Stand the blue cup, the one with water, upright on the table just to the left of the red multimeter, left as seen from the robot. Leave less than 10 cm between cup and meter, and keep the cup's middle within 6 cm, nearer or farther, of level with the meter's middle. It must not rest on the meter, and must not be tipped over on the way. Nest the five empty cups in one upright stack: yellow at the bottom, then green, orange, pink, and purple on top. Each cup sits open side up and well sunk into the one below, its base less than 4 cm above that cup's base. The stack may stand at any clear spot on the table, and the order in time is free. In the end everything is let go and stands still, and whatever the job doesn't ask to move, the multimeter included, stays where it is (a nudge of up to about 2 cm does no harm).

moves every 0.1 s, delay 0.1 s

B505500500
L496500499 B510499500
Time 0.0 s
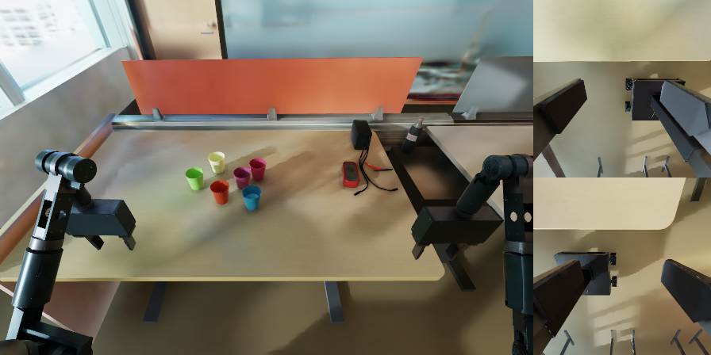C543 R606650336501600498600499501080e615633275 L397647342500600502600500498080e390633278 E500543

L496500499 B514498500
L497500500 B518498500
L497500500 B519497500
L497500500 B519497500
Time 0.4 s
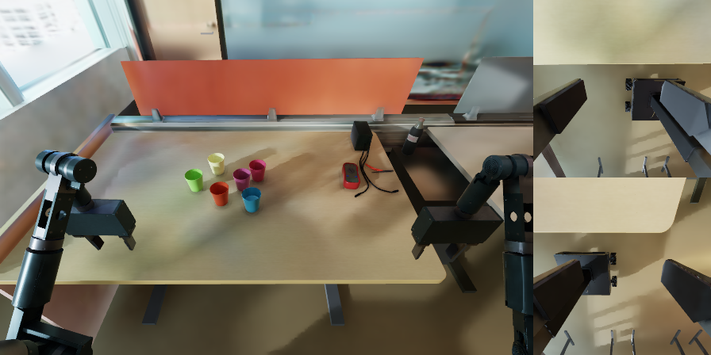C542 R606648346501600498600499501080e616631284 L397646350500600502600500499080e391631287 E500543

B519496500
B519496500
B519496500
B519497500
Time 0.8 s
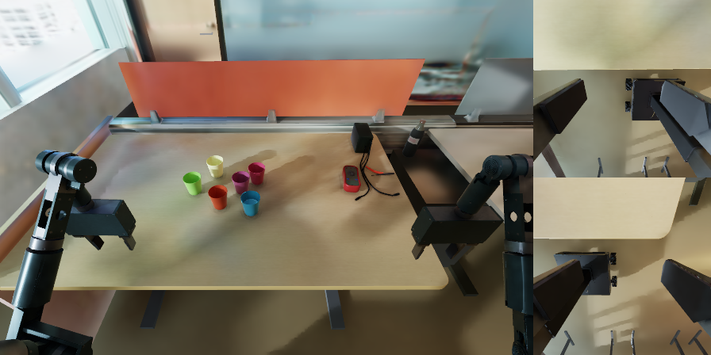C542 R604650341501600498600499500080e613633279 L396647348500600502600500497080e389633284 E500543

B518497500
B518497500
B518497500
B519496500
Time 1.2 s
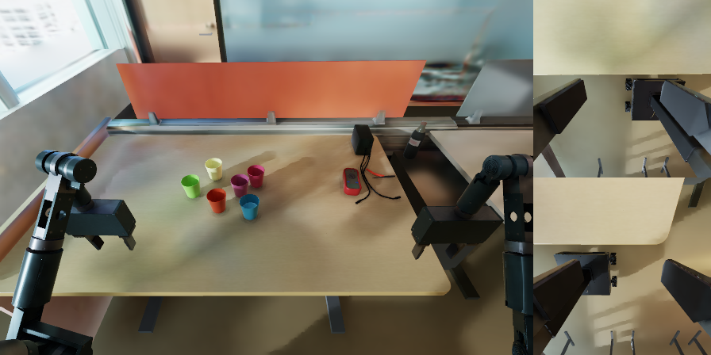C542 R608652341501600498600499501080e618635280 L400649346500600502600500498080e393635283 E500543

B519496500
B519496500
B519496500
B519497500
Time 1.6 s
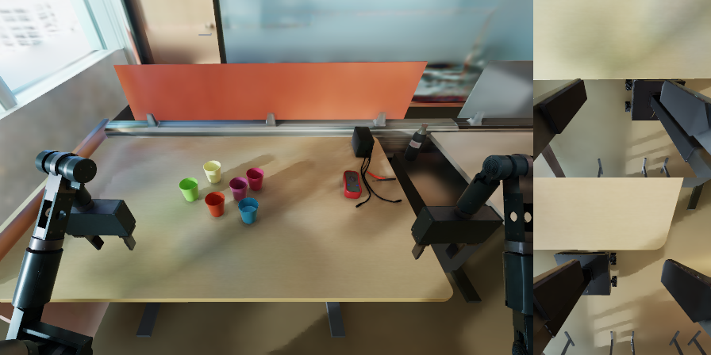C542 R607650339501600498600499499080e616632277 L399647348500600502600500497080e391632284 E500543

B519497500
B519497500
B519497500
B518496500
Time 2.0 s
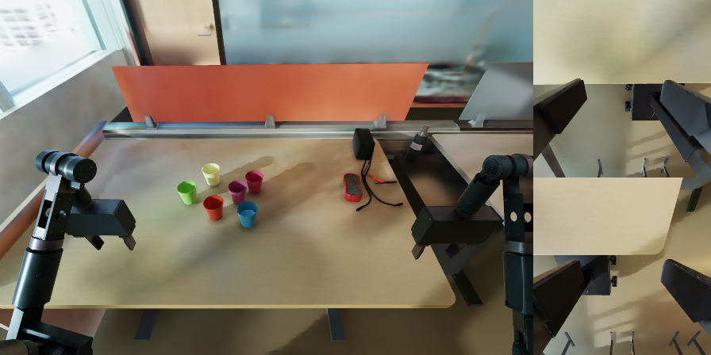C543 R604651340501600498600499501080e614633279 L396648346500600502600500498080e389633282 E500543

B518496500
B518496500
B519497500
B519497500
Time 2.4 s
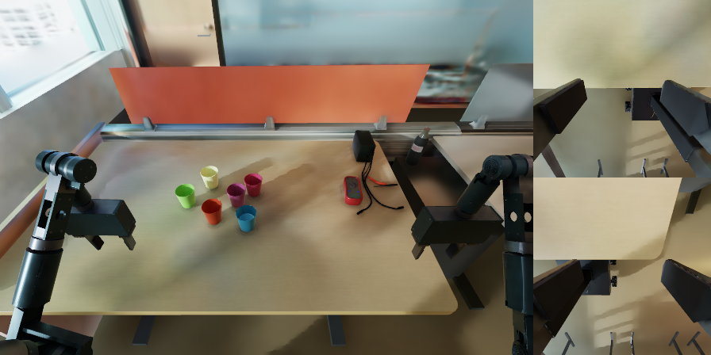C542 R607651337501600498600499498080e615634275 L398649347500600502600500496080e390634284 E500543

B519497500
B519497500
B519496500
B519496500
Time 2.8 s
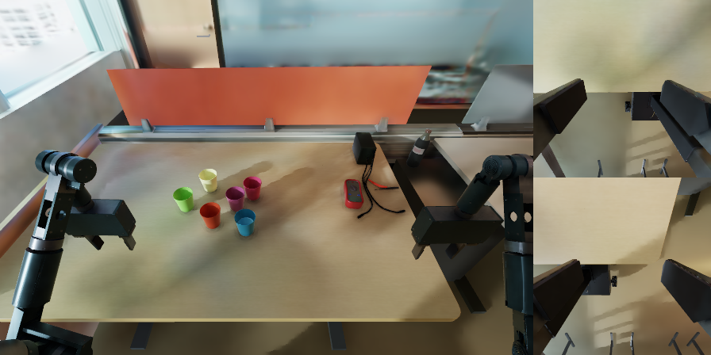C542 R604649339501600498600499500080e613632277 L395646346500600502600500497080e388632283 E500543

B519496500
B518497500
B518497500
B518497500
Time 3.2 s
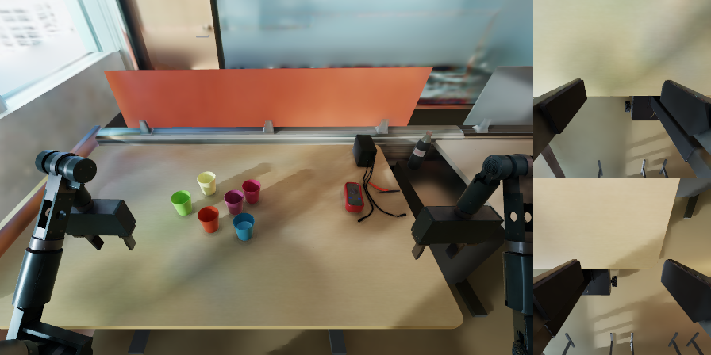C542 R605652342501600498600499499080e614635280 L397650349500600502600500497080e389635286 E500543

B519497500
B519496500
B519496500
B519496500
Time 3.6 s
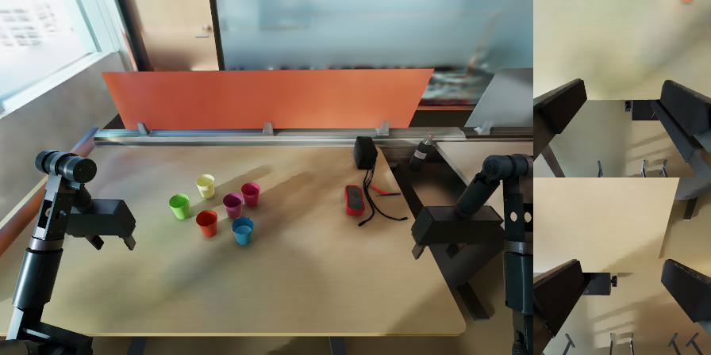C542 R607651339501600498600499501080e617633278 L398648345500600502600500498080e392633281 E500543

B519497500
B519497500
B519497500
B518496500
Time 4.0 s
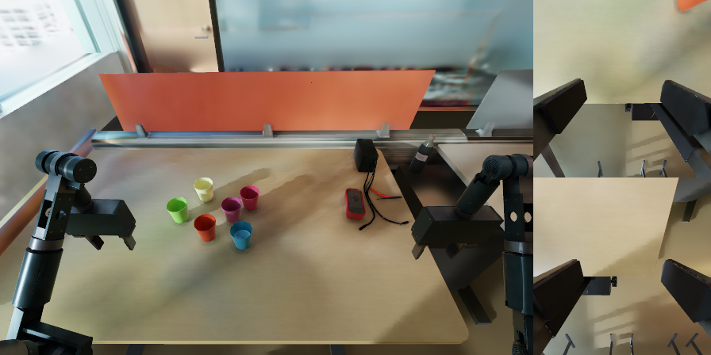C542 R606652338501600498600499500080e616634276 L398649345500600502600500497080e391634282 E500543

B518496500
B518496500
B519497500
B519497500
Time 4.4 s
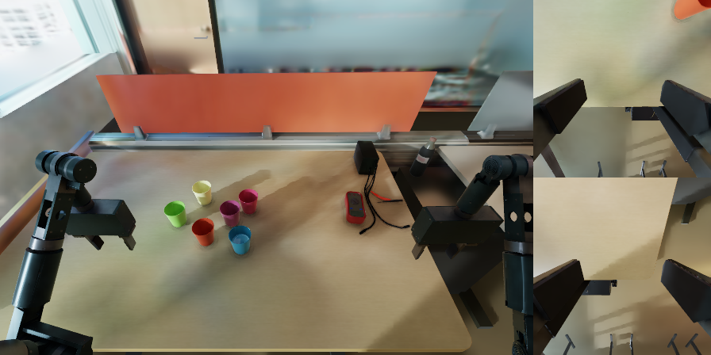C542 R606650342501600498600499500080e615632280 L397647349500600502600500497080e390632286 E500543

B519497500
B519497500
B519496500
B519496500
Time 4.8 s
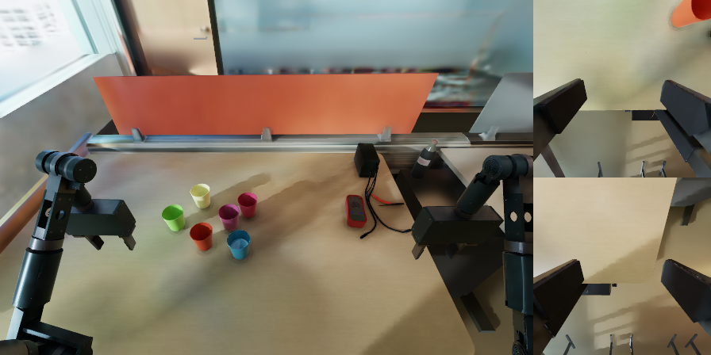C542 R608649341501600498600499500080e618632279 L399647347500600502600500498080e393632284 E500543

B519496500
B519497500
B518497500
B518497500
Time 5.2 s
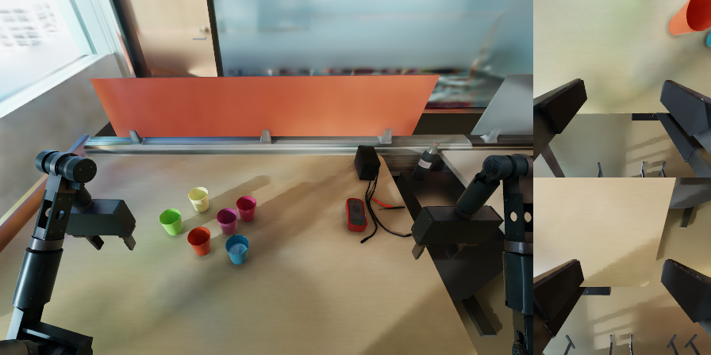C542 R607648335501600498600499500080e617631274 L399646343500600502600500497080e392631280 E500543

B518497500
B519496500
B519496500
B519496500
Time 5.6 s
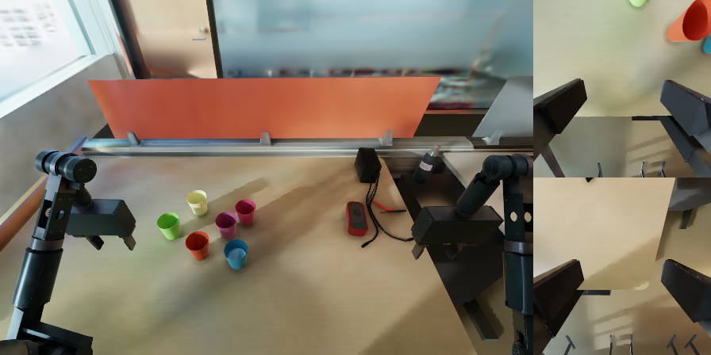C542 R606652339501600498600499500080e615634277 L397649347500600502600500497080e390634283 E500543

B519497500
B519497500
B519497500
B519496500
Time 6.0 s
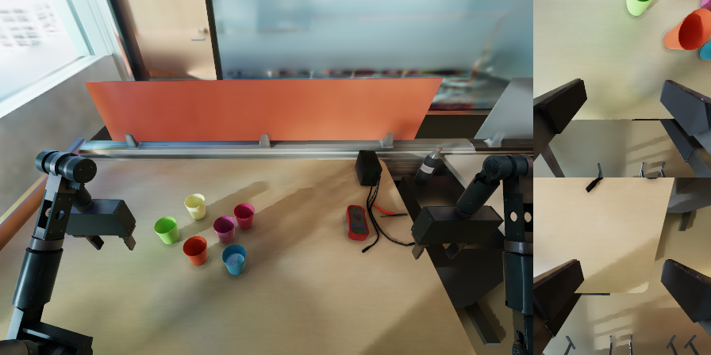C543 R605651338501600498600499500080e614634277 L397649346500600502600500497080e390634283 E500543

B518496500
B518496500
B518497500
B519497500
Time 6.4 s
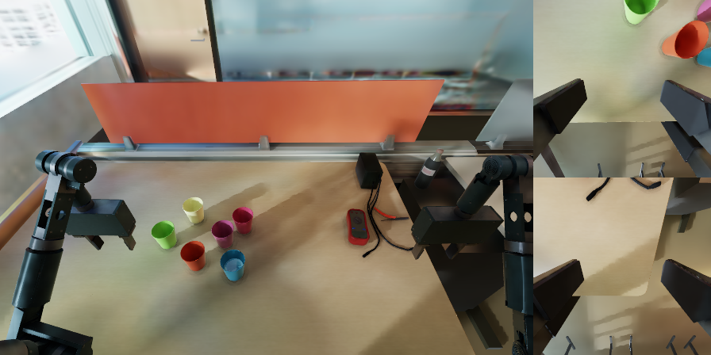C542 R608651339501600498600499500080e618634278 L399648346500600502600500498080e393634282 E500543

B519497500
B519497500
B519496500
B519496500
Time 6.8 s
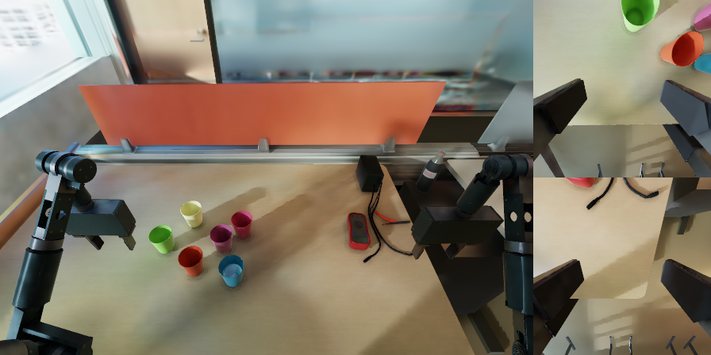C542 R609648336501600498600499499080e617631274 L400646346500600502600500496080e393631282 E500543

B519496500
B514497500
B509498500
hold
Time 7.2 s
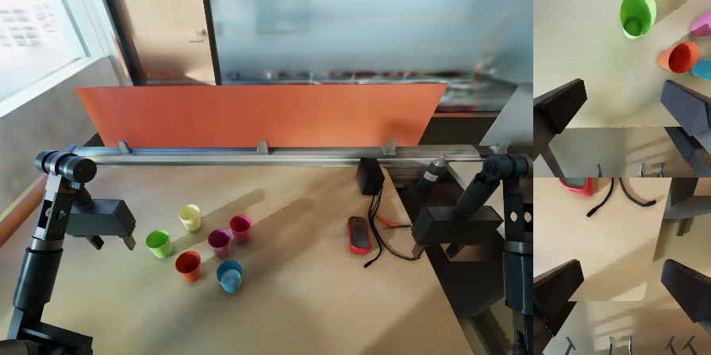C542 R607652337501600498600499499080e616635275 L399650345500600502600500497080e391635282 E500543

hold
hold
hold
R488502500500501500460
R477504500500502501460
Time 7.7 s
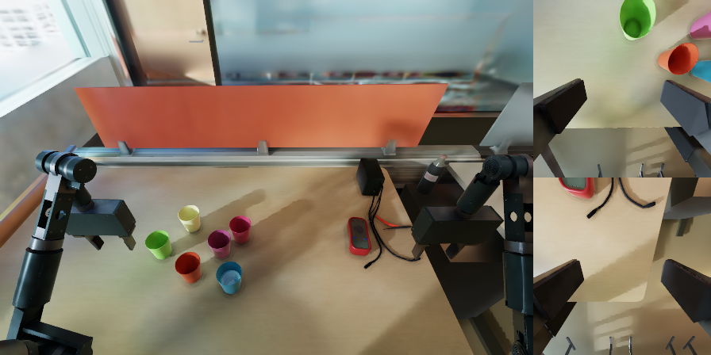C542 R606652337501600498600499499070e615635275 L399650345500600502600500497080e391635282 E500543

R459507500500503502470
R446509499501504502483
R439509499501504502493
R438510499500504502500
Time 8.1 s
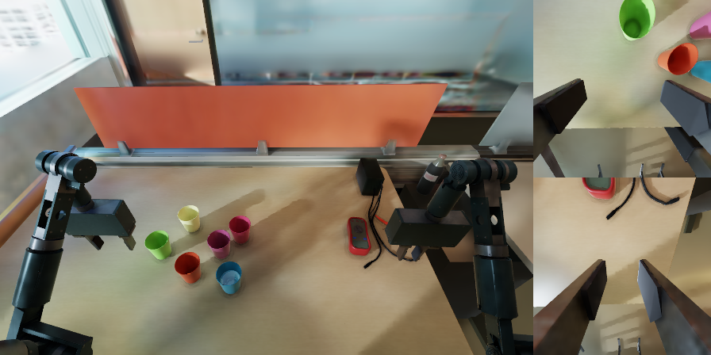C542 R588655337499600499600501493031e604637275 L399650345500600502600500497080e391635282 E500543

R436510499500503502500e466500496
R437510499501504502500e467499496
R437510499501504502500
R436510498500504503500
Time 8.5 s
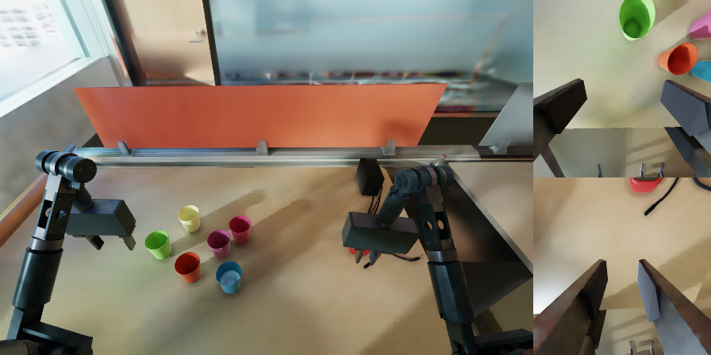C542 R558660338496600501599504485030e586637273 L399650345500600502600500497080e391635282 E500543

R436510498500504503500
R437510498500504502500
R436510498500504502500e477490503
R436509498500504503500e482489507
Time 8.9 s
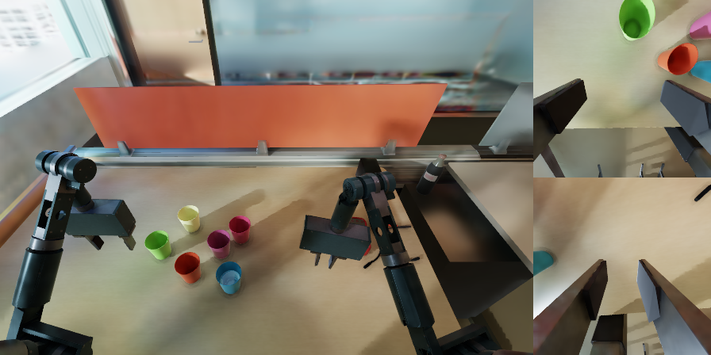C542 R534665338493600502597507479030e572634271 L399650345500600502600500497080e391635282 E500543

R439509499501504502500
R439510499500504502500
R436509498500504502500e476482509
R437509498500504502500e480480513
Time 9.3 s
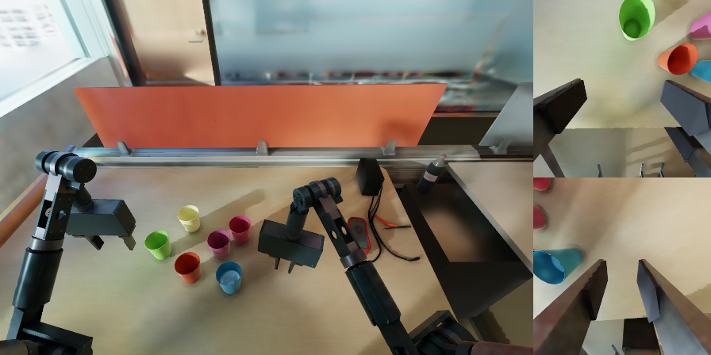C542 R507670338490599503595510471030e562628273 L399650345500600502600500497080e391635282 E500543

R442509500501504501500
R443509499500504501500
R459506500501502501500e504469538
R477503503502501499500
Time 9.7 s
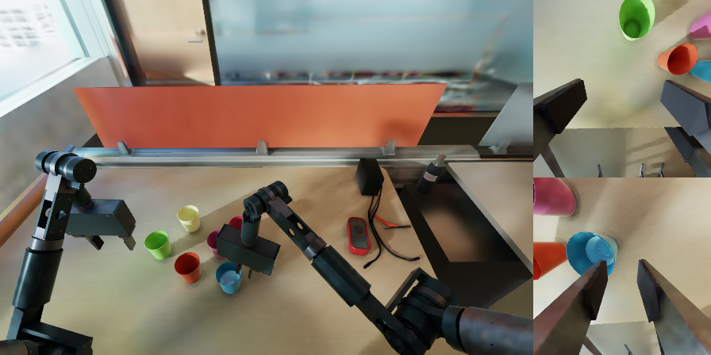C542 R479673337486599504593514465030e557617284 L398650345500600502600500497080e391635282 E500543

R488500502
R498499502
hold
hold
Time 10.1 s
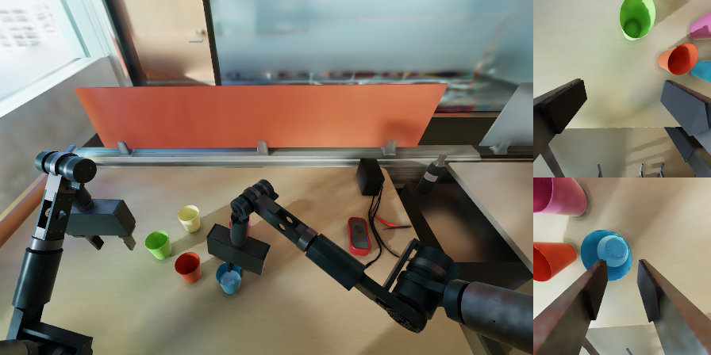C542 R477674339488599505593513465030e558612290 L398650345500600502600500497080e391635282 E500543

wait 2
R503510500
R505521500
R503524500
R501524500
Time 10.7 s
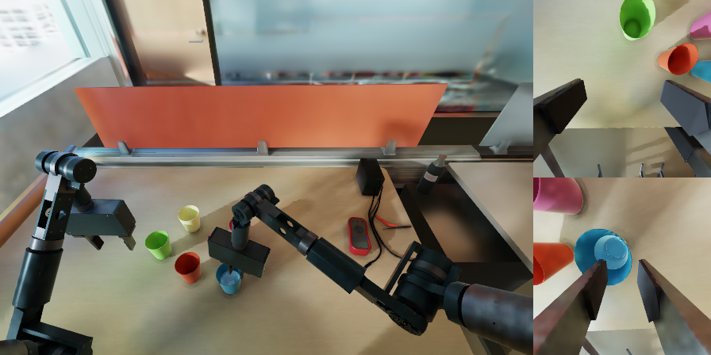C542 R477679339487599505592514465030e559613289 L398650345500600502600500497080e391635282 E500543

R501518499499500500491e504498504
R501514499499500500491e504497506
R501508501501500499476
R500503500500500500478
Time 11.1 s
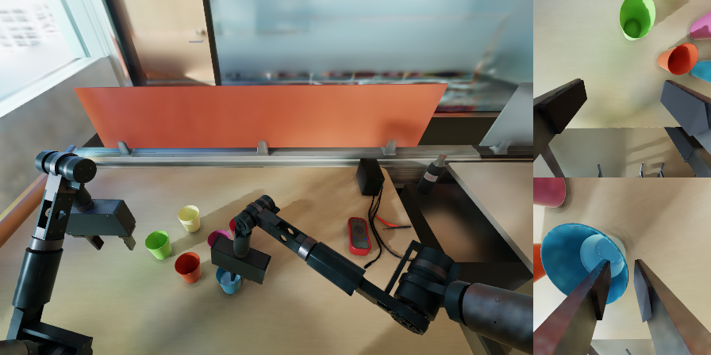C542 R478687338487599505593513465013e559613290 L398650345500600502600500497080e391635282 E500543

hold
hold
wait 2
R505495503
R510490505
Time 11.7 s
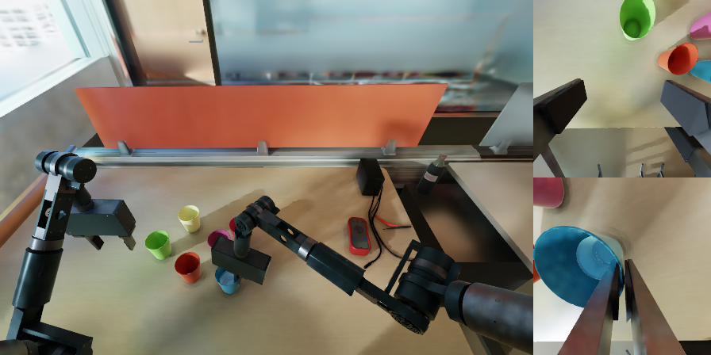C542 R478687338487599504593513465004e560614290 L398650345500600502600500497080e391635282 E500543

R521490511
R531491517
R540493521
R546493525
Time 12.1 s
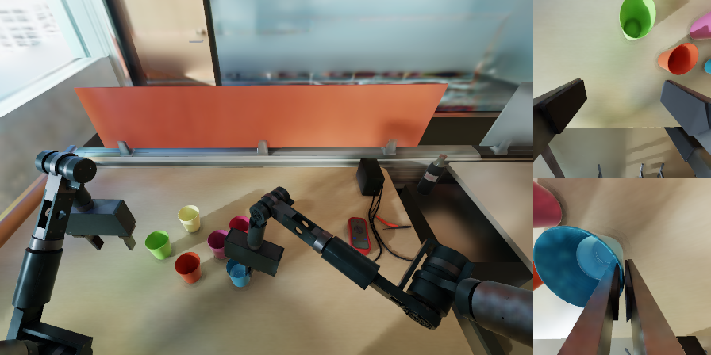C542 R488683343487599504593513465004e568616293 L398650345500600502600500497080e391635282 E500543

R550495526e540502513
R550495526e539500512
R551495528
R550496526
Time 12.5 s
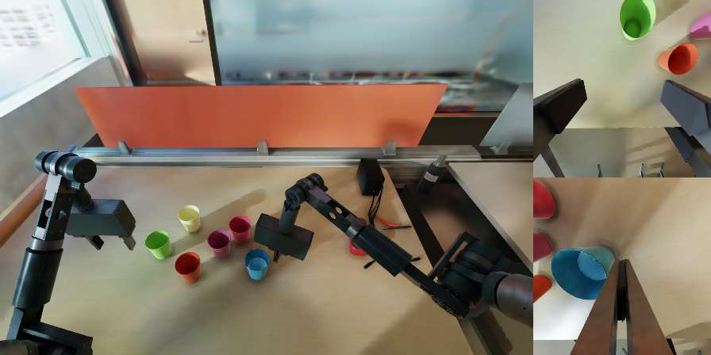C542 R509681353487599504593513465000e584617297 L398650345500600502600500497080e391635282 E500543

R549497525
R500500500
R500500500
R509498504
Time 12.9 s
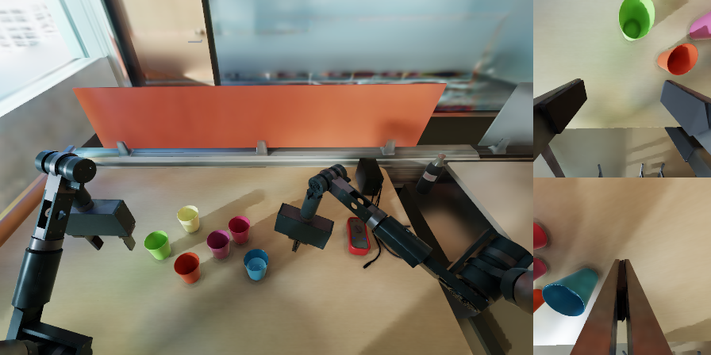C542 R520679359487599504593513464000e592616299 L398650345500600502600500497080e391635282 E500543

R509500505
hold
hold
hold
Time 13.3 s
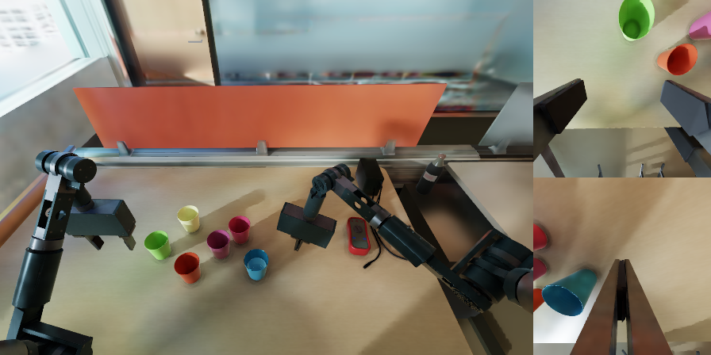C542 R523679361488599505592513464000e593616299 L399650345500600502600500497080e391635282 E500543

R488497494500497500528
R476494489500494500528
R460490483500491501512
R448486477500489501500
R457488480500491500500
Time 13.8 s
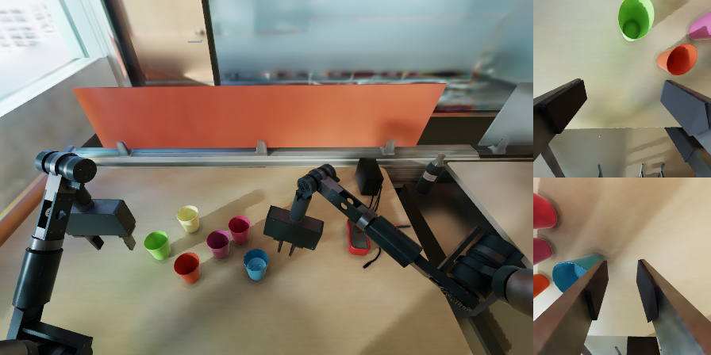C542 R507675354486599503596514476029e585615299 L399650345500600502600500497080e391635282 E500543

R469492487501494500500
R485497494
R496499498
hold
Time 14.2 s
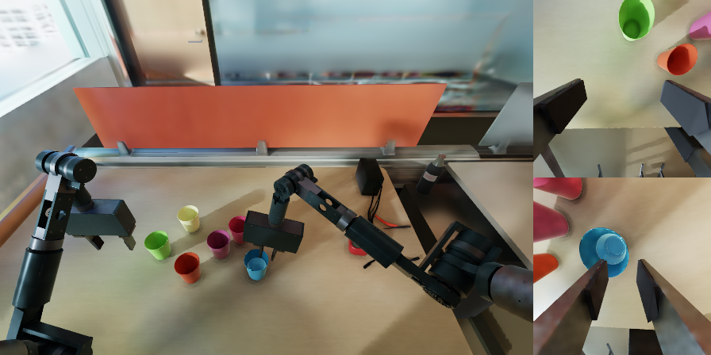C542 R499673350486599502597514481029e578613299 L399650345500600502600500497080e391635282 E500543

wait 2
R500511501
R501522503
R501525502
R501526500
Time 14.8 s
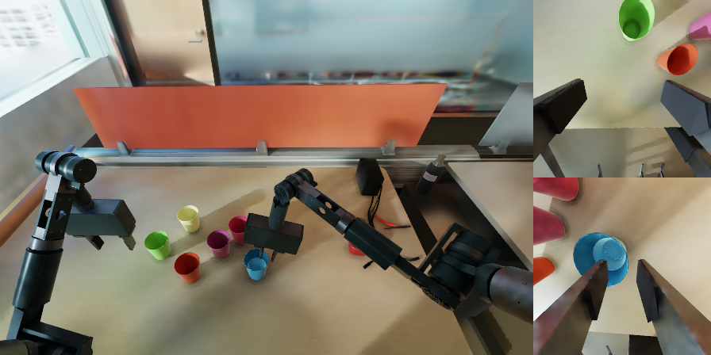C542 R499679352486599503597514481029e577613298 L399650345500600502600500497080e391635282 E500543

R501521500499500500492
R500516499499500500492
R500509500500500500476
R500503500500500500478
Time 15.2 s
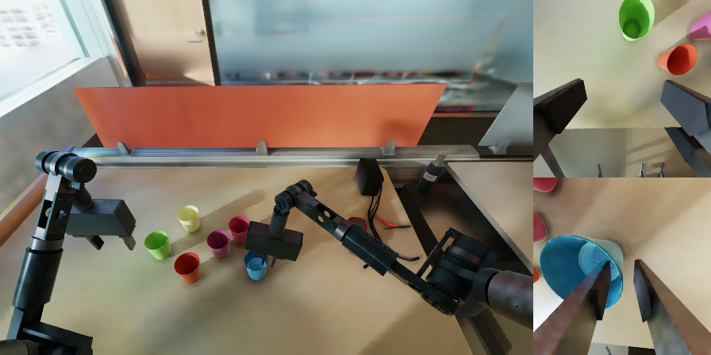C542 R500687352486599503597514482013e577615297 L399650345500600502600500497080e391635282 E500543

hold
hold
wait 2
R505495502
R510490504
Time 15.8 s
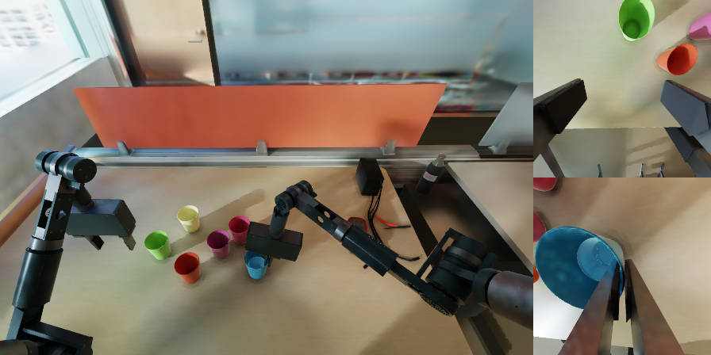C542 R500687352486599503597514482004e577615297 L399650345500600502600500497080e391635282 E500543

R520489511
R530489516
R539491521
R546492524
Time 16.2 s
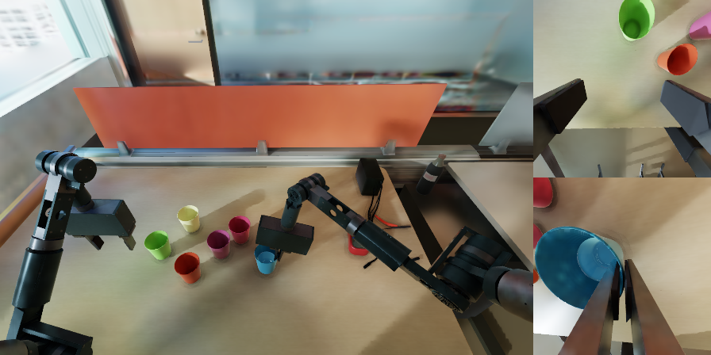C542 R509683356486599502597514482004e584615299 L399650345500600502600500497080e391635282 E500543

R549492526
R550494526
R550495526
R550497526
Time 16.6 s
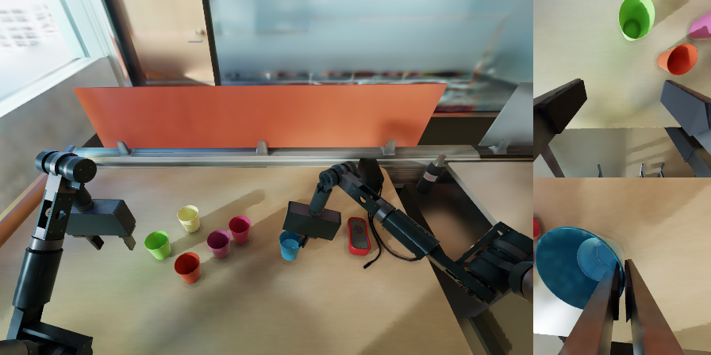C542 R530680366486599502597514482004e597614301 L399650345500600502600500497080e391635282 E500543

R549498525
R549500524
R542500521e513497502
R536500518e509497501
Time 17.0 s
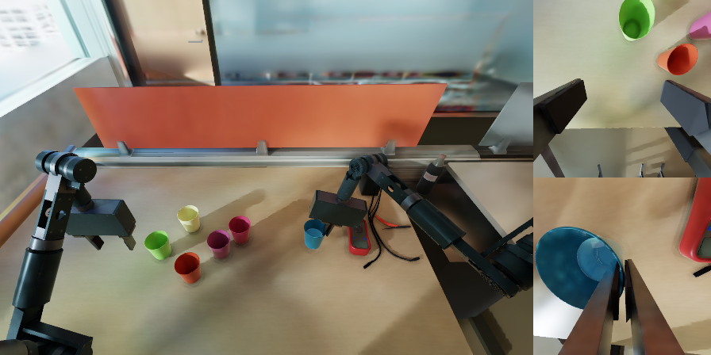C542 R553680377487599503597513481004e607611303 L399650345500600502600500497080e391635282 E500543

R524500513
R518500509
R509499505
R502500501
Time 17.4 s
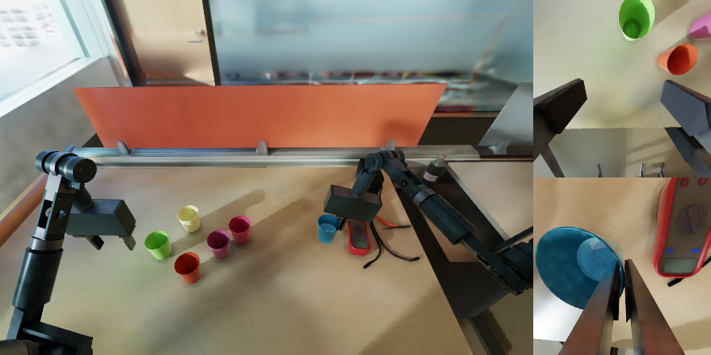C542 R561680380487599502597514481004e609610303 L399650345500600502600500497080e391635282 E500543

hold
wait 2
R499505503
R499511505
R499513503
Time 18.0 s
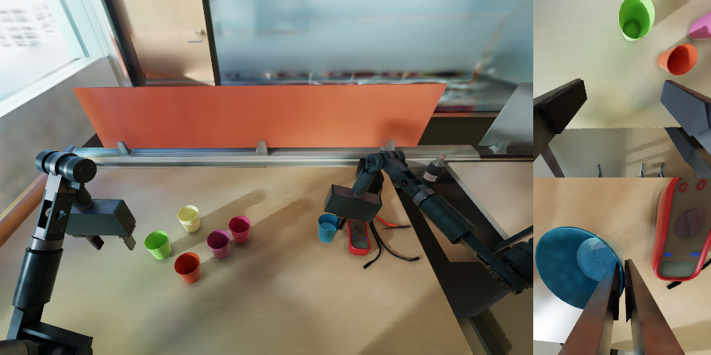C542 R561681382487599502597514481004e609610303 L399650345500600502600500497080e391635282 E500543

R499513502
R499511501
R499509499
R499506500500500500525
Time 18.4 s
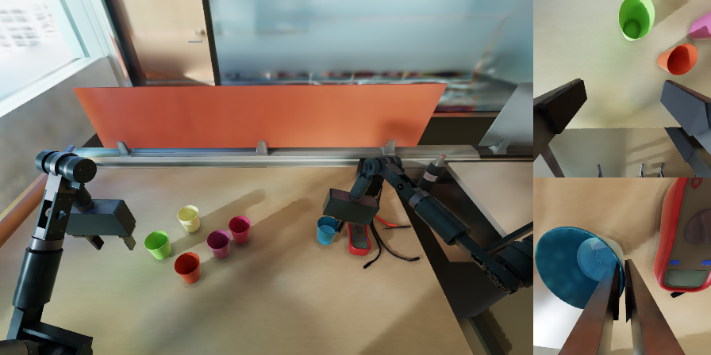C542 R561686383487599502597514481004e607610304 L399650345500600502600500497080e391635282 E500543

R500502500500500500525
R500500500500500500510
hold
hold
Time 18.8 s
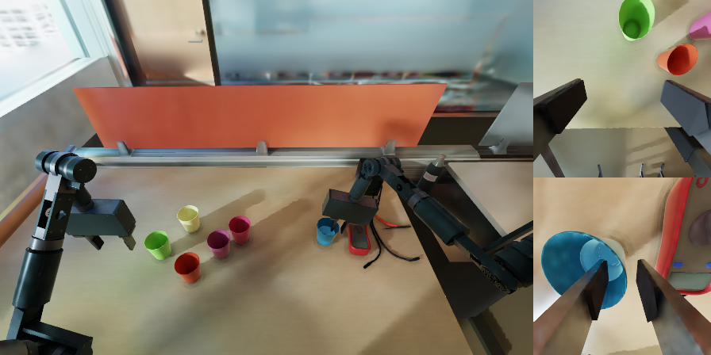C542 R561687383486599503597514481028e607610304 L399650345500600502600500497080e391635282 E500543

hold
R500490499 L501508507500495499460
R501479499 L501515515500490497460
R507473491500500500540 L502526526500484495469
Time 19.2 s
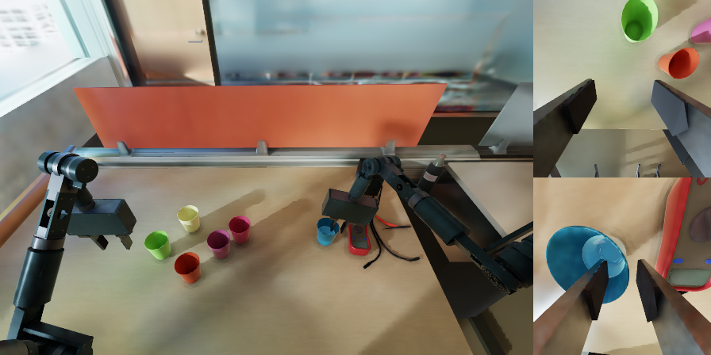C542 R559683382486599502597514482028e609610303 L398653348502600501600498504045e393635282 E500543

R513469484500500500540 L503535535500478494483
R521473475501500499530 L503537536500477494494
R526479466501500499512 L503536536500478494500
R522487472 L502527528501484495500
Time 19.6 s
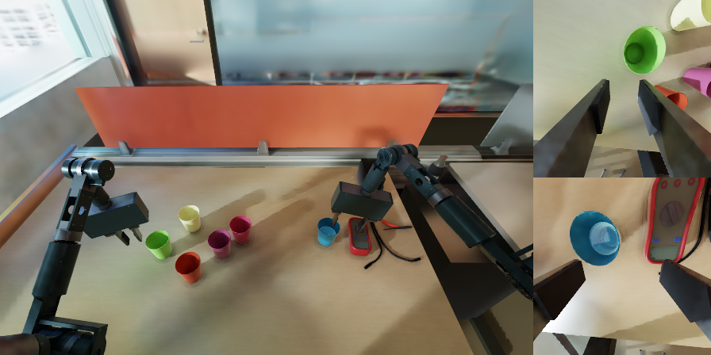C542 R567670372486599503597514482080e619612299 L400669364510599504592489538029e397634284 E500543

R517491481 L502518518500489497500
R509495491 L501508508500494498500
R503500498e499504497 L501501502
Re496504498
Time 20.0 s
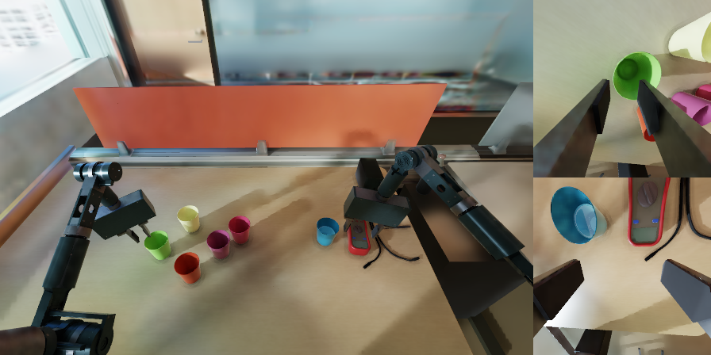C542 R572668367487599503597513481080e627614295 L400673369513599506587486547029e400633285 E500543

hold
hold
hold
L498510499
L496520498
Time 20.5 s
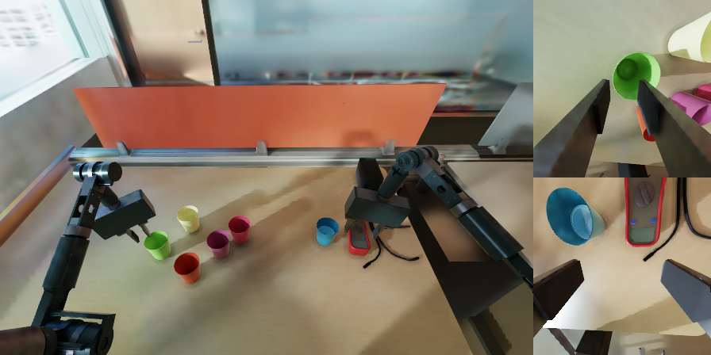C542 R572668367487599503597513481080e626614294 L400674369513599506587486547029e400633285 E500543

L496523498
L498522498
L499517498499500500491
L499514499499500500491
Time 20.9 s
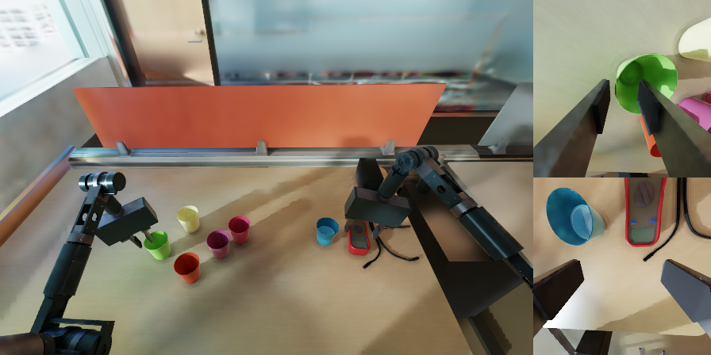C542 R572668367487599503597513481080e626614294 L399682369513599506587486547026e399635283 E500543

L499508500500500500477
L500503499500500500479e494501498
Le494501498
hold
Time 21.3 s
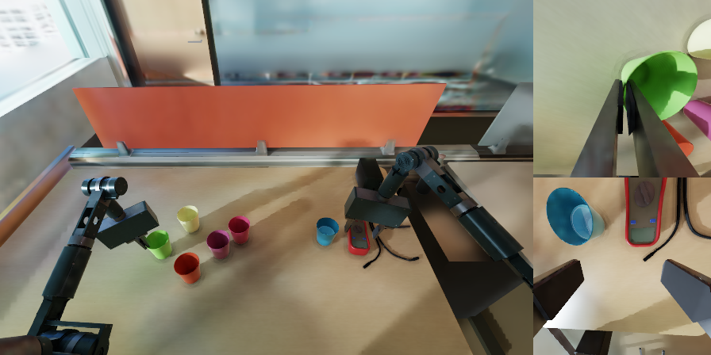C542 R572668367487599503597513481080e626614294 L399685368513599506587486548003e398635282 E500543

hold
hold
L501487501
L502474502500499500497
L509460513500496500497
